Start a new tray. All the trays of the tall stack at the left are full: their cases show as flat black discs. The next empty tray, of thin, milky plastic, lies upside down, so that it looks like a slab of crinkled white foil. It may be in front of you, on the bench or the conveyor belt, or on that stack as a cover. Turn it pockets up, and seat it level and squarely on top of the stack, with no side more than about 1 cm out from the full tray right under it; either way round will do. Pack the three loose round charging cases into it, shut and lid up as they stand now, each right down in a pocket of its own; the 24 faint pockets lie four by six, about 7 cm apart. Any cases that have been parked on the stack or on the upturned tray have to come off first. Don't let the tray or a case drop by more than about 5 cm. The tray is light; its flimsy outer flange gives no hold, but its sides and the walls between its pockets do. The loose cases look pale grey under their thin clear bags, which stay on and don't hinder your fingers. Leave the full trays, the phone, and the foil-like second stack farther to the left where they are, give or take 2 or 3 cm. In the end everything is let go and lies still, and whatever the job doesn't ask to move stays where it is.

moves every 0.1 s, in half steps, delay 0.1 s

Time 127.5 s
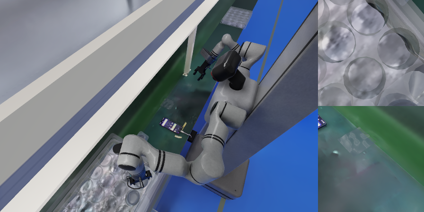C554 R573722481453587483466500594064e650675468 L480692288500600500594500533056e530621280

L500522500
L500520500
L500512500498498501514
L500504500498500501509
L499500498500500500507
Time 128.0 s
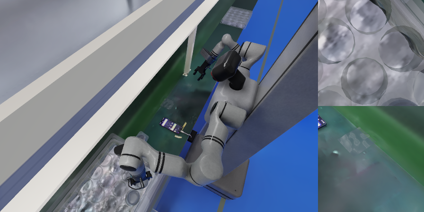C554 R573722481453587483466500594064e650675468 L480696289500600500594500533059e530623280

hold
hold
hold
L501482502
L501464502
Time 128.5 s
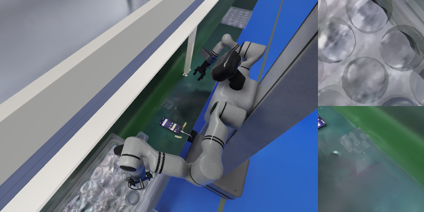C554 R573722481453587483466500594064e650675468 L480696288501600500594500534063e531623280

L503450524503492503500
L511448547507482506500
L524470587510470509500
L535494618513458510500
L536512626515460509500
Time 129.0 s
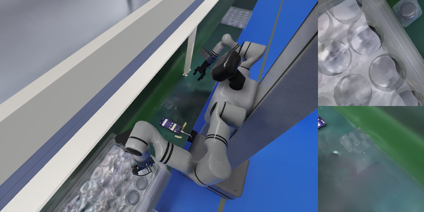C554 R573722481453587483466500594064e650675468 L484686303495600505586502552063e533619279

L530520622515462509500
L515540612512472508500e481536506
L503556604509480507500e463544515
L488578593507488506500
L478592584504496505500
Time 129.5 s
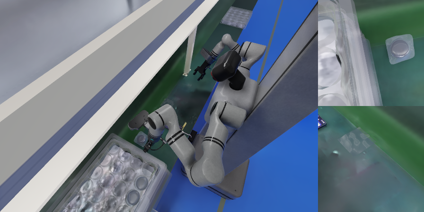C554 R573722481453587483466500594064e650675468 L489697332486598512566500575063e530627281

L471606578
L469612577
L471606572
L475596566
L483568548
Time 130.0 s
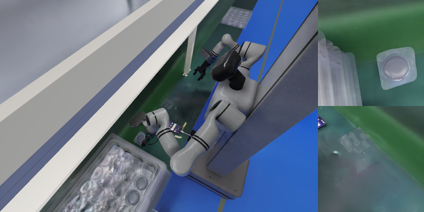C554 R573722481453587483466500594064e650675468 L482725349485598512565501576063e518645292

L489544532
L491520515
L496504506
L496498501
L497500499
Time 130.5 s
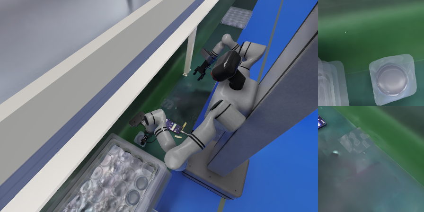C554 R573722481453587483466500594064e650675468 L481733355485598513565500576063e516652297

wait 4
L494512502
L491524506
L486544514
L480558519
L479556522
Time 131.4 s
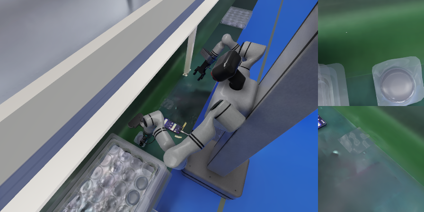C554 R573722481453587483466500594064e650675468 L478740356484598513565501576063e516655300

L479550523
L478530526
L478514526
L476504527
L479504523
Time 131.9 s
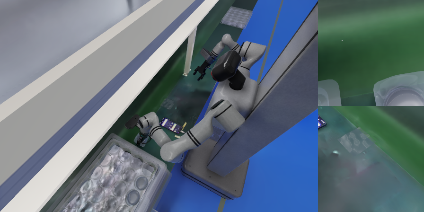C554 R573722481453587483466500594064e650675468 L471749361484598513565501576063e514661307

L490502517503500501460
L499500509503500501460
L501500502500500500460
L500500500500500500460
L500482500500500500460
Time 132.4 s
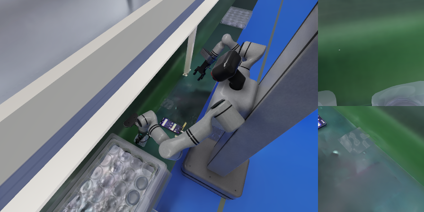C554 R573722481453587483466500594064e650675468 L470749363484598514565500576056e513660309

L500466500
L501432491500502500490
L507406484
L521394455499506503490
L536396429498512501490e520416421
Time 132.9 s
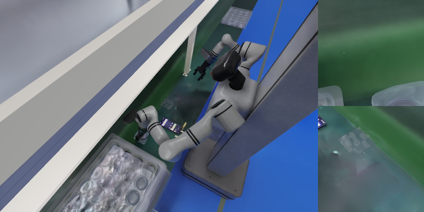C554 R573722481453587483466500594064e650675468 L472734362484598515566499575056e513653304

L544400411496512500490e535408415
L540394413496512501490
L545396413498512501490
L546400412498510501490
L548406410497510499490
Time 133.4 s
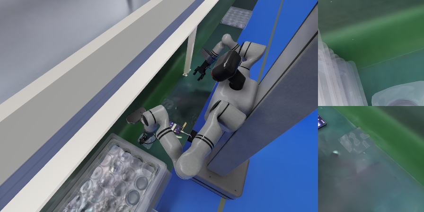C554 R573722481453587483466500594064e650675468 L483706343485597517575500566056e523633285

L548410410497512497490
L532436397497520497490
L518460385497526499490
L506488386499526496490
L496506394500530496490
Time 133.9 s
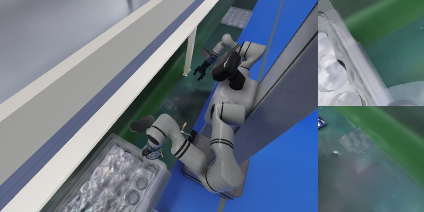C554 R573722481453587483466500594064e650675468 L490689317489598518588501548056e541622275

L492508426501522497490e503524497
L494506453500512500490e497518499
L495502483501508502490
L499500496
hold
